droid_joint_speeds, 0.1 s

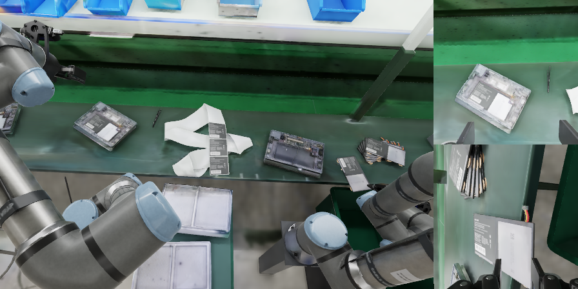R joints -156 -108 -150 5 140 21, 211 -681 45, 77 14 -63, -61 -12 -78, 35. L joints -45 -54 -109 -85 70 42, 380 447 424, 49 2 -87, -1 -100 -2, 87. Camera -193 -28 975, 54 0 -84, 4 -100 3

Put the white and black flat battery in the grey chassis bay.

[0.01, 0.00, 0.00, 0.02, -0.01, 0.02, 0.60, 0.00, 0.00, 0.00, 0.00, 0.00, 0.00, 0.01]
